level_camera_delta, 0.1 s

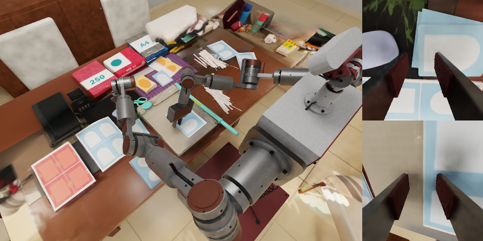R -21 983 603, -19 96 -19, 71 27 65, 34. L -301 981 628, 0 100 1, 72 0 -69, 32. Camera 1043, 0 84 54, 100 -1 0

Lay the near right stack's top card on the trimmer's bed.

R502501503501500499499 L500500500500500500501
